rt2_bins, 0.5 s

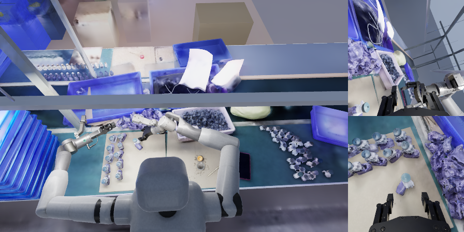R 433 151 180, 18 63 -76, 96 -27 1, 52. L 478 313 227, 53 -85 -2, -23 -16 96, 41. Camera -93 -19 1209, 53 -3 -85, -4 -100 0

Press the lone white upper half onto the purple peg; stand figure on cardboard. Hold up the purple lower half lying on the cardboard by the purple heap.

1 128 128 128 128 128 128 73 128 128 128 128 128 128 108
